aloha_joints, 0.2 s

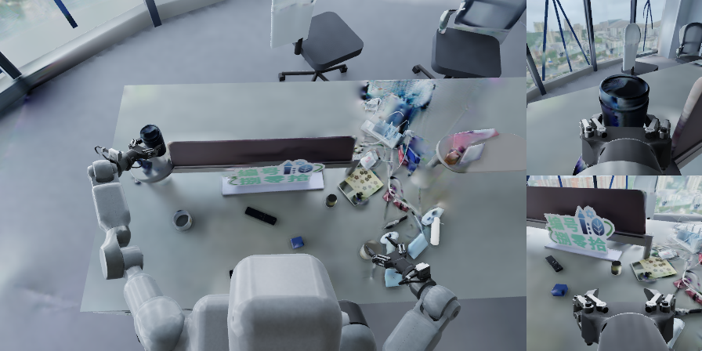R joints 83 -74 -85 115 4 -29 -78, 290 -462 217, 75 29 -59, 36 -93 0, 89. L joints 10 -54 -18 -34 -8 12 53, 765 430 229, 79 -43 -44, -48 -88 0, 79. Camera 17 -2 1394, 44 -3 -90, -4 -100 1
[0.168, -0.940, -0.313, -0.594, -0.141, 0.203, 0.923, 0.88, 1.443, -1.291, -1.483, 2.008, 0.069, -0.503, -1.370, 1.00]

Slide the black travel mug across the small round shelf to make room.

[0.161, -0.944, -0.308, -0.589, -0.137, 0.210, 0.923, 1.00, 1.443, -1.291, -1.483, 2.008, 0.069, -0.503, -1.370, 1.00]
